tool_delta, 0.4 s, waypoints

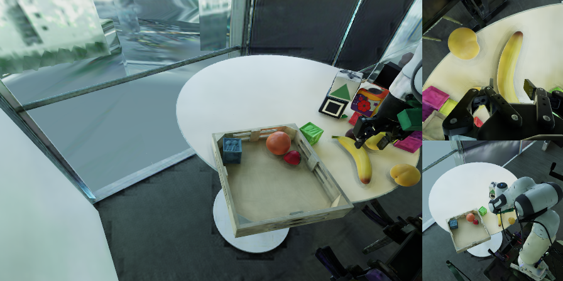R 457 433 398, 0 100 -1, -100 0 7, 60. Camera 503, 0 72 69, 100 0 0

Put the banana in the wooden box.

R497500549501499499501
